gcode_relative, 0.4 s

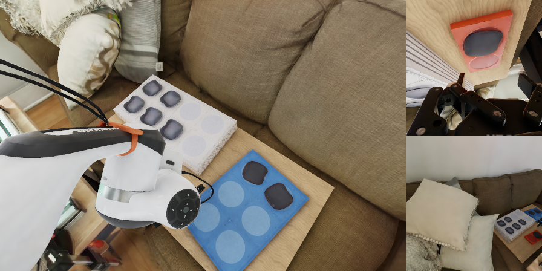R 273 -173 276, -2 71 -70, -97 16 19, 87. Camera 278 -518 880, 30 42 -86, 70 -71 -11

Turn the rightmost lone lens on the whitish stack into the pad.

G91 G1 X10.7 Y3.4 Z24.8 A-0.2 B12.2 C-10.2 S87.8
